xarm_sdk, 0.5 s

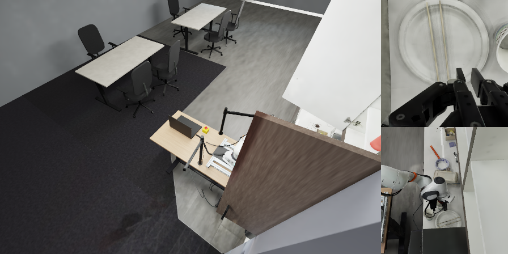R 605 -5 180, 11 -19 -98, -17 96 -21, 17. Camera 152 -1082 1880, -37 50 -78, 81 59 0
arm.set_servo_cartesian([604.5, -4.6, 179.8, -168.1, 4.3, -169.1])
arm.set_gripper_position(161)

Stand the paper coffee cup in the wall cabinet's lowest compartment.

arm.set_servo_cartesian([541.6, 12.0, 193.1, -161.7, 24.4, -198.4])
arm.set_gripper_position(797)
